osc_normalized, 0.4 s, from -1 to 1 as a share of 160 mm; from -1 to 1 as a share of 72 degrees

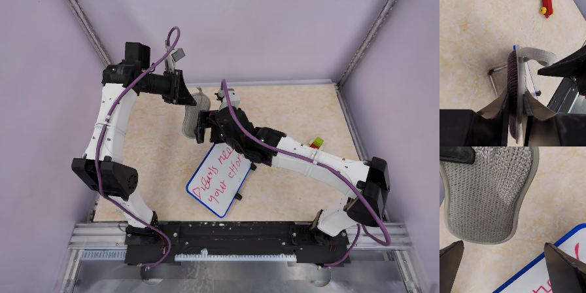R 297 79 272, 76 51 -42, 37 -85 -37, 88. L 372 135 326, 30 -80 -52, -65 -57 50, 11. Camera -108 19 861, 49 4 -87, 0 -100 -4

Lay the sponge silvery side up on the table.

[0.040, 0.030, -0.013, 0.004, 0.004, -0.006, -1.00, -0.003, 0.000, -0.001, 0.001, -0.008, -0.005, 1.00]
